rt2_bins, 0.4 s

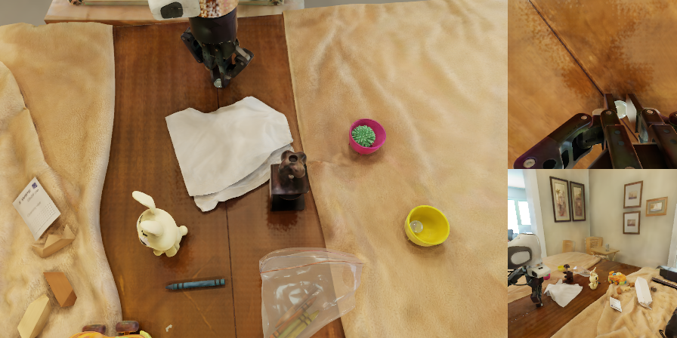R 354 122 15, 0 0 -100, 49 87 1, 18. Camera 818 189 545, -45 -1 -89, -1 100 0

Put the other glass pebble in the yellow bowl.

0 158 161 181 129 124 142 254
